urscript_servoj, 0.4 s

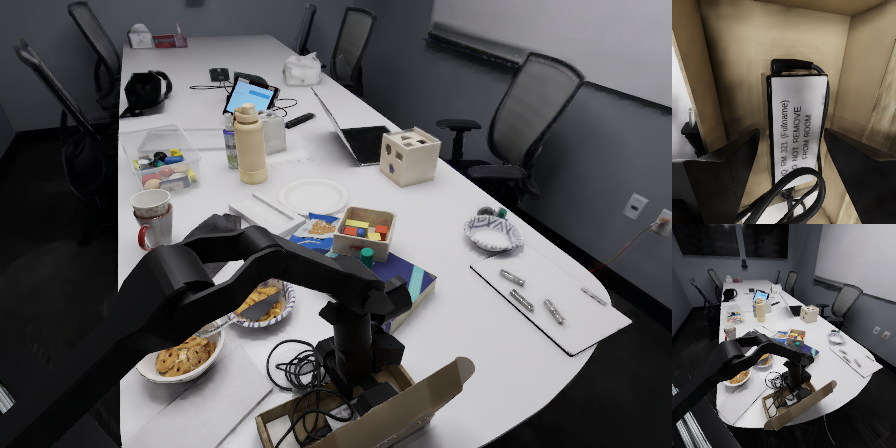R joints -19 148 106 -52 17 8, 404 -196 28, -17 -25 -95, -42 -85 30, 59. Camera 106 -337 637, 68 45 -58, 57 -82 3
servoj([-0.3370, 2.5904, 1.8508, -0.9131, 0.2999, 0.1423])
rq_move(79)

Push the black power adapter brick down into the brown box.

servoj([-0.3246, 2.5527, 1.8774, -0.9814, 0.2945, 0.1587])
rq_move(77)
